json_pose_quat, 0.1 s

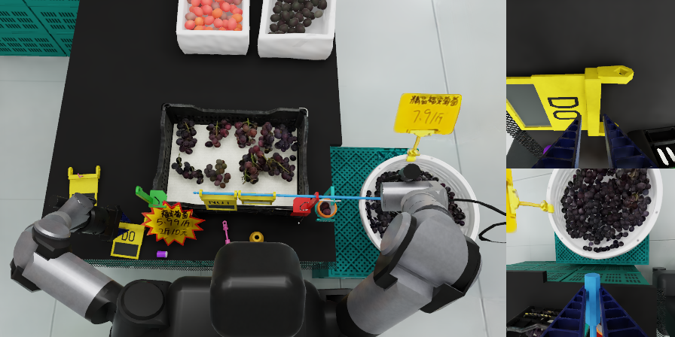R 322 -440 317, 20 -32 -93, -98 2 -21, 17. L 276 426 36, 5 -26 -96, 99 -12 8, 28. Camera 79 -8 1394, 29 -1 -96, 1 -100 2
{"right": {"position": [0.322, -0.440, 0.317], "rotation": [0.039, 0.675, -0.713, 0.186], "gripper": 0.017}, "left": {"position": [0.276, 0.426, 0.036], "rotation": [0.113, 0.745, 0.654, -0.069], "gripper": 0.028}}

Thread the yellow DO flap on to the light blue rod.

{"right": {"position": [0.321, -0.440, 0.317], "gripper": 0.000}, "left": {"position": [0.276, 0.424, 0.030], "rotation": [0.114, 0.745, 0.654, -0.068], "gripper": 0.029}}
